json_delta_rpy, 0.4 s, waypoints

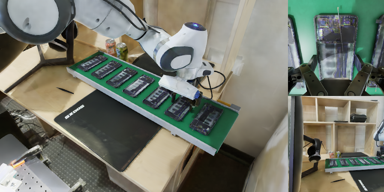R 672 -242 55, 0 1 -100, -4 -100 -1, 81. Camera 102 -468 646, 60 44 -67, 59 -81 -1

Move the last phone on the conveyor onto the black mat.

{"arm": {"position": {"x": -0.7, "y": -13.4, "z": 30.4}, "rotation": {"roll": 0.0, "pitch": -0.2, "yaw": 0.4}, "grip": 1.00}}
